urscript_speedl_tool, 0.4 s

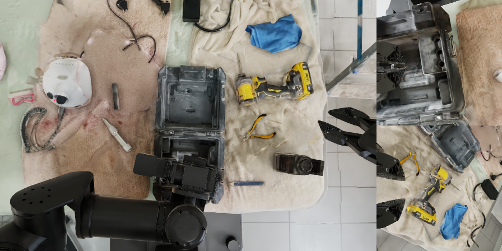R 373 672 71, -37 82 43, 76 0 65, 33. L 36 810 -61, 0 100 1, 21 -1 98, 5. Camera 860, 4 100 8, 100 -4 0

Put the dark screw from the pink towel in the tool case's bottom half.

speedl(in_tool([0.000, 0.000, 0.000, 0.00, 0.00, 0.00]), a=5) # right
rq_move(164) # right
speedl(in_tool([-0.005, -0.003, 0.075, 0.00, 0.00, 0.01]), a=5) # left
rq_move(255) # left
